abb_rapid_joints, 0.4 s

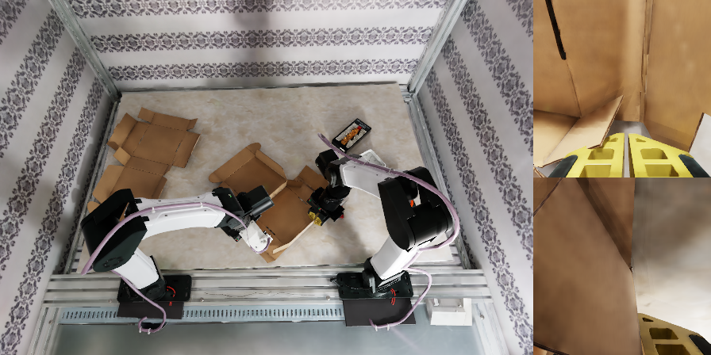R joints 21 95 49 -49 -23 66, 191 -156 25, -22 33 -92, -72 -69 -7, 2. L joints -58 93 53 -40 -10 76, 176 58 41, 25 -5 -97, -67 71 -21, 0. Camera -169 -28 936, 49 2 -87, -1 -100 -2
T_ROB_R: MoveAbsJ [20.9,94.9,48.7,-49.2,-22.8,66.0], vmax, fine, tool0;
T_ROB_R: g_MoveTo 1.7;
T_ROB_L: MoveAbsJ [-57.9,93.4,53.4,-40.4,-10.4,76.3], vmax, fine, tool0;
T_ROB_L: g_MoveTo 0.0;

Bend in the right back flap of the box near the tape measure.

T_ROB_R: MoveAbsJ [21.2,96.1,46.9,-45.8,-21.8,67.0], vmax, fine, tool0;
T_ROB_R: g_MoveTo 0.0;
T_ROB_L: MoveAbsJ [-60.1,96.8,59.0,-40.9,-11.1,73.5], vmax, fine, tool0;
